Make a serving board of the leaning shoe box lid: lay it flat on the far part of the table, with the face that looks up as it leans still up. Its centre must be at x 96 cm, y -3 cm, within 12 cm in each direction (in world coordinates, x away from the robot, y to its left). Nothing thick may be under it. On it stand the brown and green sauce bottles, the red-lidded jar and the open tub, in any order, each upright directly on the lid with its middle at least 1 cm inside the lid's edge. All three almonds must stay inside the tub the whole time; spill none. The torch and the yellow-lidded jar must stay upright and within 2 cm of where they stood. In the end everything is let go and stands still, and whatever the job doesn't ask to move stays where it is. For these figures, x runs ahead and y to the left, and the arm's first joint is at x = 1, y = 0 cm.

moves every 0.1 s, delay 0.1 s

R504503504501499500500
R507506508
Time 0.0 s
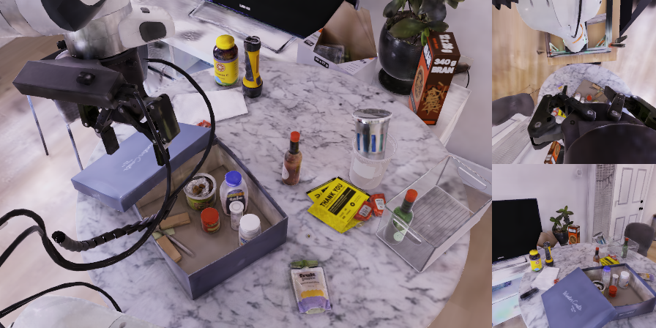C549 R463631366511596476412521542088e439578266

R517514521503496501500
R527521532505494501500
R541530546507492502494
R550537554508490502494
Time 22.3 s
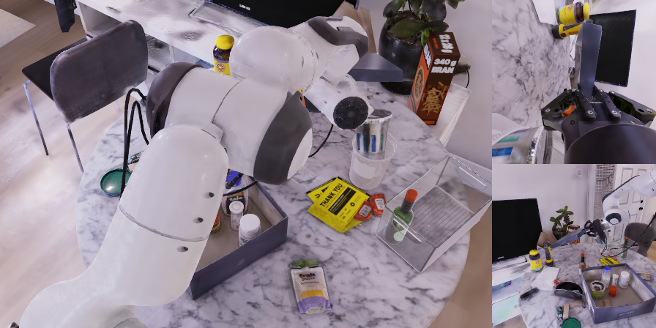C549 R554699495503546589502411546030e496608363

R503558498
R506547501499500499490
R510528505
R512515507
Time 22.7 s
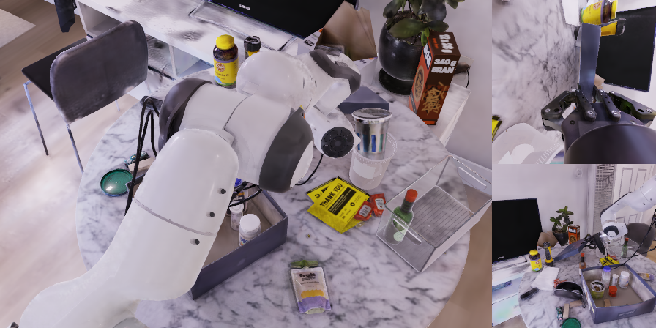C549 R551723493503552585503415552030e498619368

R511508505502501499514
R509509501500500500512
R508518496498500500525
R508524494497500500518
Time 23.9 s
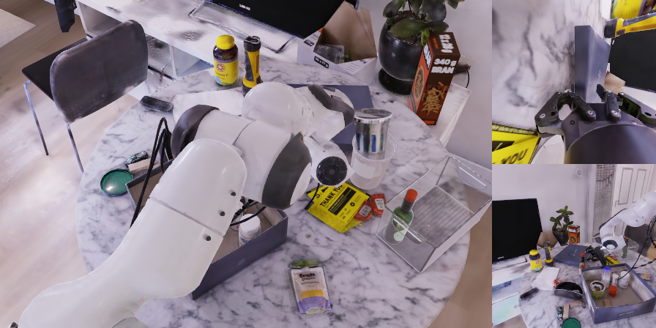C549 R551750487503559580504420559058e499635372

R509493486
R508493478
R508493474
R507492470
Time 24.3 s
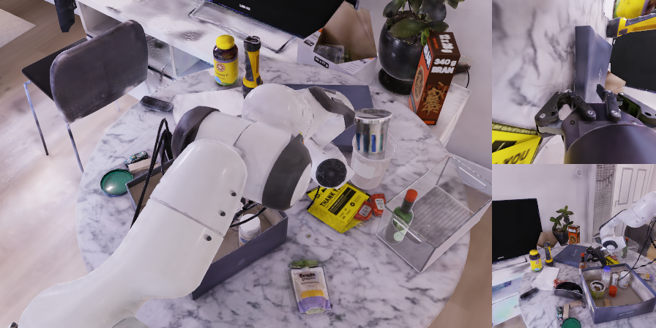C549 R552751486504559580502420559058e500635372

R505492473
R503492478
R502492482
R501492485
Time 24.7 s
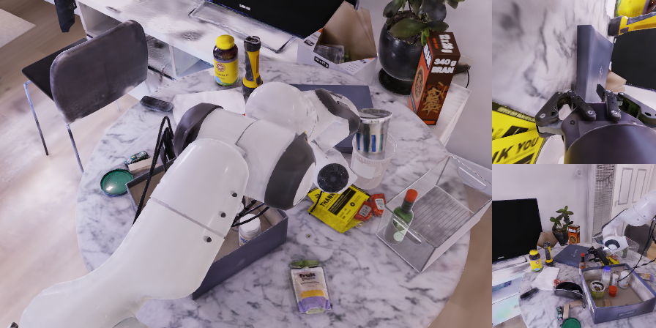C549 R553751483505560580502420560058e501633371

R501492487
R501492487
R501492489
R500492492
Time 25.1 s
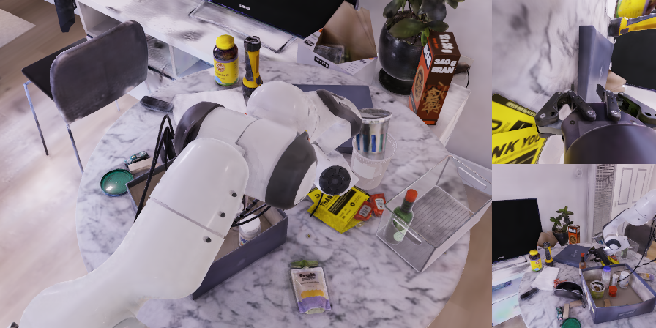C549 R554751481504560580502420560058e501631370

R498493497
R497495500
R496497502
R497500503
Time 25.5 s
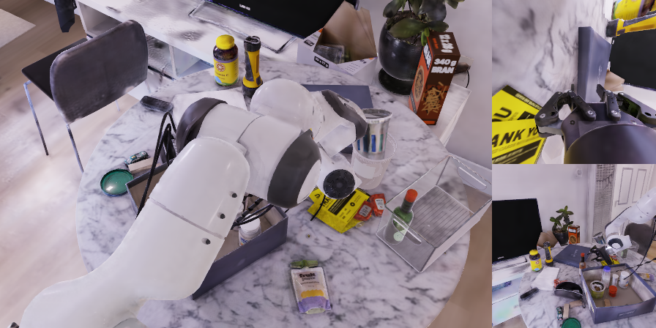C549 R554749478503559581503419559058e502629369

R498501503
R499502503
R500502502
R501502502
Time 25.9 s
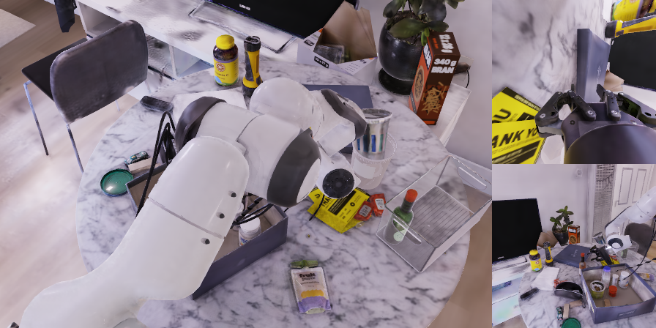C549 R553749479503559581503419559058e502628369

R501502502
R502502501
R502502501
R502502501
R502502501
R502496500
R502490498
R502474492500500499500
R503458486499498498500
R506446470499491493500
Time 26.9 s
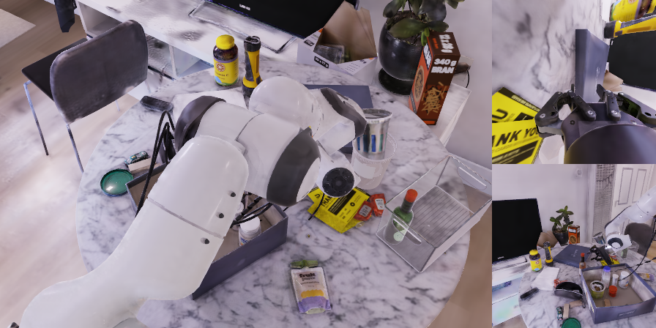C549 R553747479503558581502419558058e501626368

R508440455498484488500
R511437437499476483500
R511437425499470480500
R510439418499466478500
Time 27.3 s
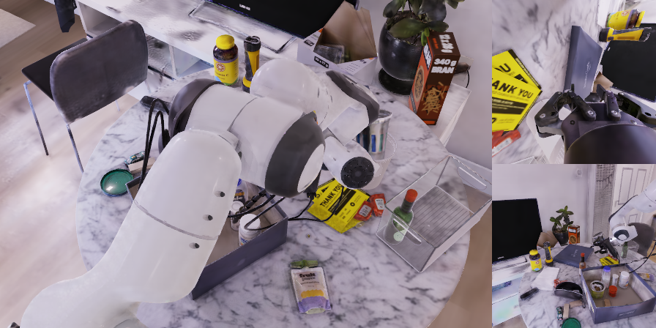C549 R559731471499559581482420558058e501613362

R508441417499465477500
R508446419498464476500
R509450423498464476500
R512457427498463476500
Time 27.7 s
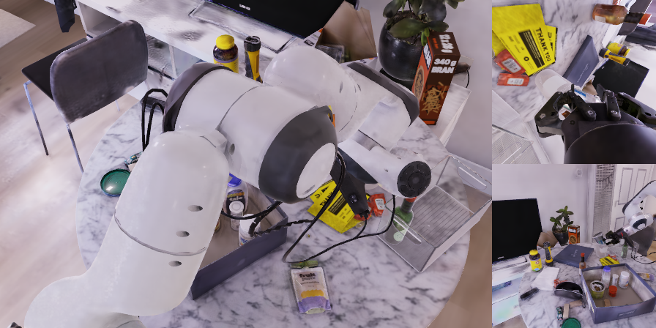C549 R567717452490561579449429548058e502600352

R516462430499463476500
R521469433499463476500
R525474435499463475500
R531479438498464475500
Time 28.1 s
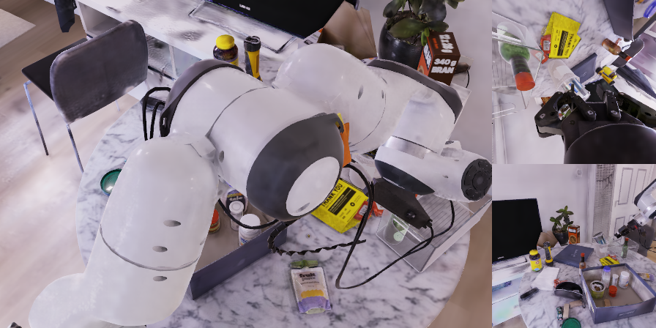C549 R575704430478567571416450521058e502591341

R536481442498464475500
R540485446498463475500
R543489448498463475500
R543495453498466477500
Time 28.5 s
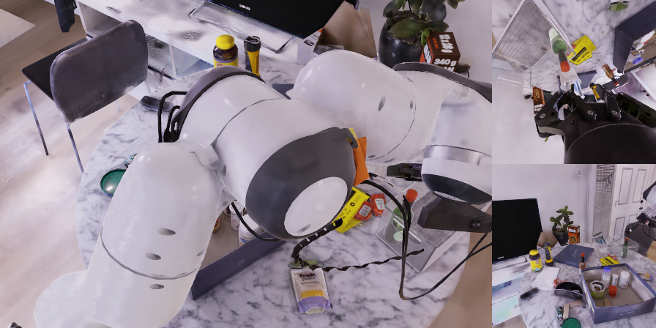C549 R587697413474575561404476490058e505590336

R543500457498469480500
R533510469498475484500
R525516479498479488500
R513521491498486493500
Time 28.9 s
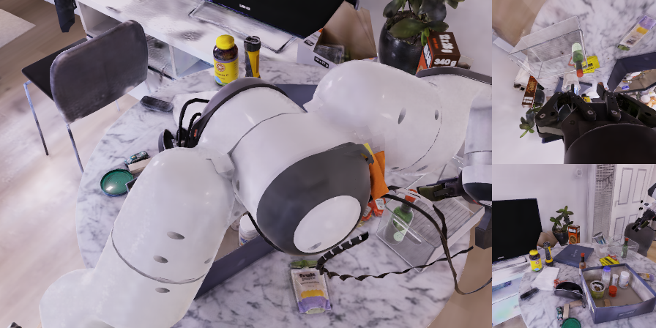C549 R598696401476580554407496463058e509593334

R505523499497490497500
R502517500497494499500
R502511499497496499500
R503506497498497499500
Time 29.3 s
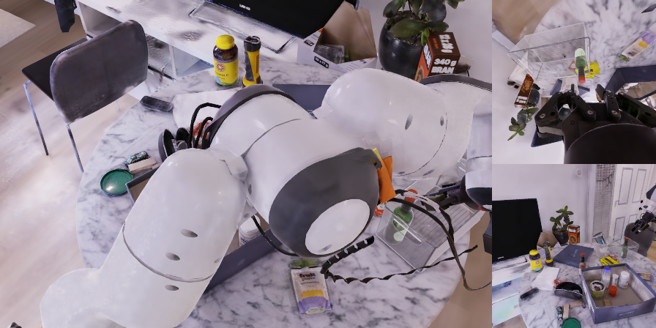C549 R599701401475582552410500456058e512596335

R503503496498497499500
R503503496498498499500
R503503495498498500500
R502503496
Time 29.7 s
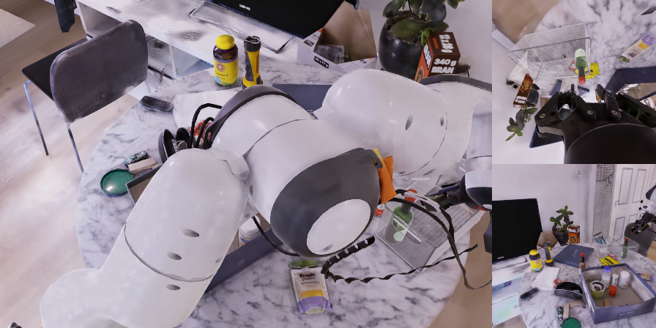C549 R599701401475582551411501455058e512596335

R502503497
R501502498
hold
hold
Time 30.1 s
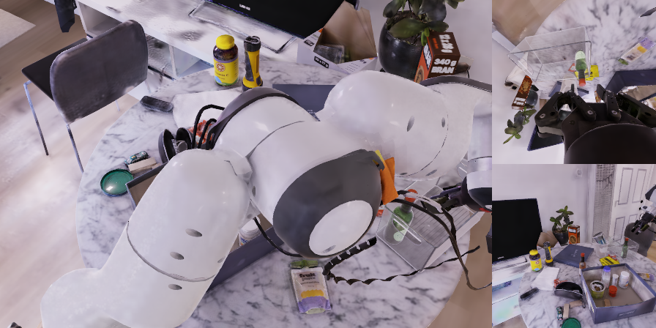C549 R600702401474583550411500454058e513597335

R499498500
R499498500
hold
hold
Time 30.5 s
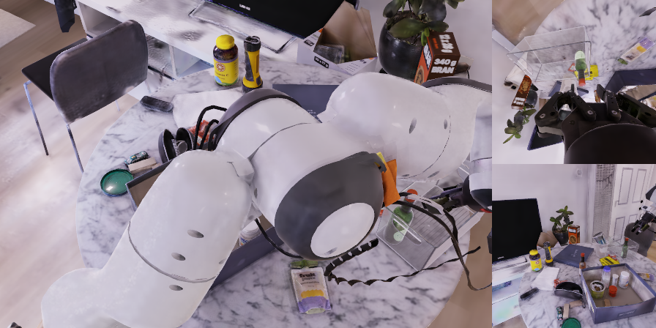C549 R600702400474583550412500453058e514597335

hold
R497503503
R496506506
R492516513
R489525518
R488534523
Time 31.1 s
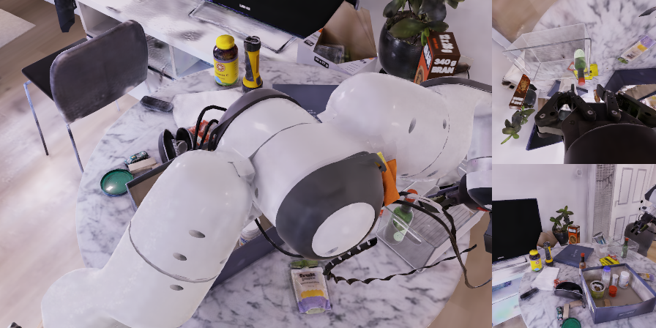C549 R598703402472582550412499452058e514598336

R489539525
R490539525499503498500
R492537523500503498500
R495529518500503498500
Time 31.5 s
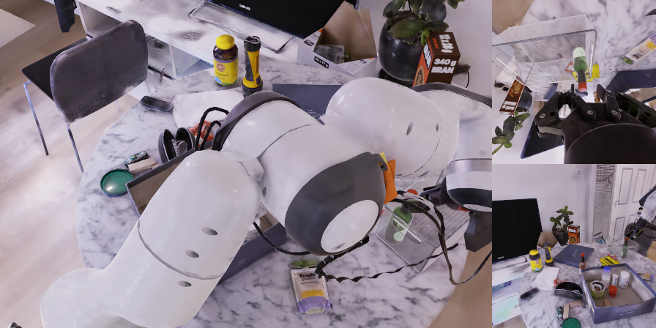C549 R594713409471582549413498451058e515602339

R498522514501503498500
R501513509501503497500
R504506507501503497500
R505503505501503497460
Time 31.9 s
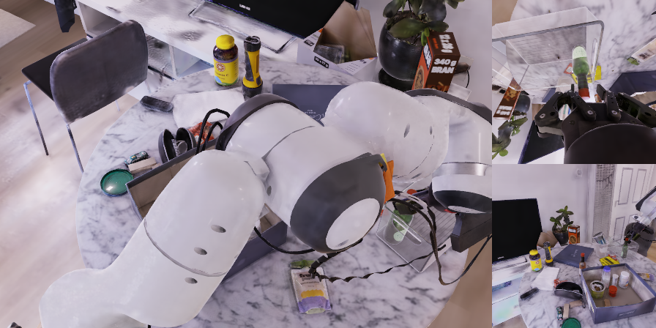C549 R592720412470582548413497452058e516605341

R504502505501503497460
R504502505501503497460
R504502505501502497460
R502502503501502498467
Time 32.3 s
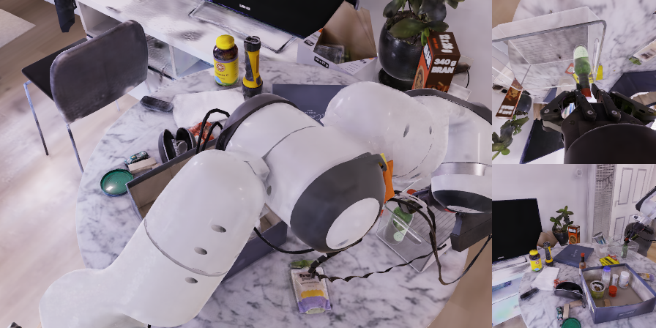C549 R593720413472582549412498453030e516605341

R500503500500501498475
R500503498500500499475
R499503497500500499475
R499503497
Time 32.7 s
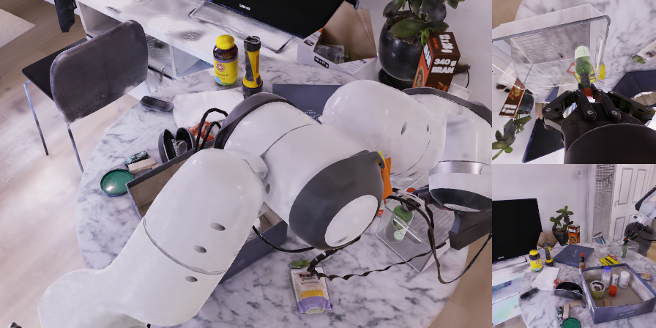C549 R593720414473582550411499454026e515605342

R499503497
R499503497
R499503497
R499499497
R499495497
R499495497
R499495497
R499495497
R499495497
R499495497
